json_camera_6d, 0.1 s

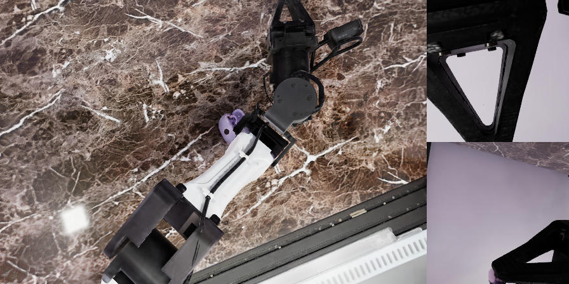R 134 -241 608, -90 39 19, 41 91 9, 2. L 114 -224 611, -5 -100 3, 2 2 100, 27. Camera 753, 0 -19 -98
{"right": {"position": [0.134, -0.241, 0.608], "rotation": [0.142, -0.159, 0.977, 0.409, 0.908, 0.088], "gripper": 0.002}, "left": {"position": [0.114, -0.224, 0.611], "rotation": [0.998, -0.053, -0.021, 0.022, 0.024, 0.999], "gripper": 0.027}}

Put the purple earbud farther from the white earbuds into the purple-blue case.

{"right": {"position": [0.135, -0.241, 0.608], "rotation": [0.143, -0.155, 0.977, 0.415, 0.906, 0.083], "gripper": 0.000}, "left": {"position": [0.116, -0.224, 0.609], "rotation": [0.998, -0.051, -0.028, 0.029, 0.018, 0.999], "gripper": 0.023}}
